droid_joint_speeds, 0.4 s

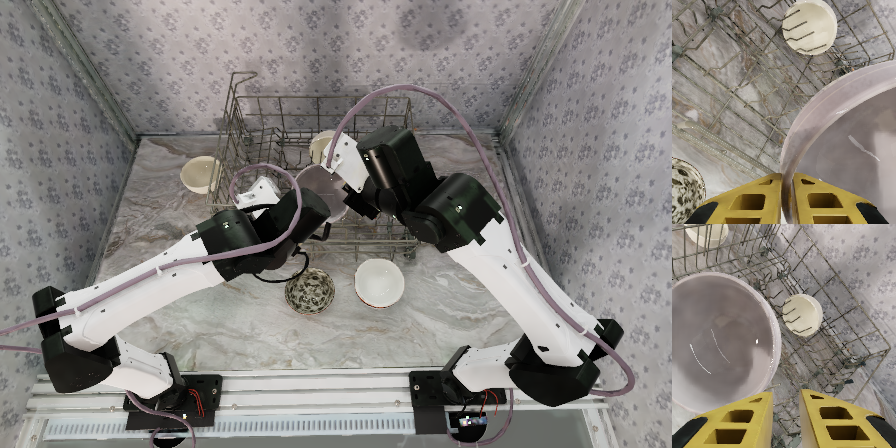R joints 45 79 102 -60 16 -23, 288 -86 380, 73 34 -59, 65 -61 45, 14. L joints -62 88 90 -54 -33 -90, 270 15 283, 74 -17 -65, 39 -68 62, 4. Camera -119 -48 902, 51 0 -86, -2 -100 -1

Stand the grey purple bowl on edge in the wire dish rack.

[0.01, 0.00, 0.00, -0.01, 0.01, 0.01, 0.85, 0.00, 0.00, -0.01, 0.01, 0.00, -0.01, 1.00]
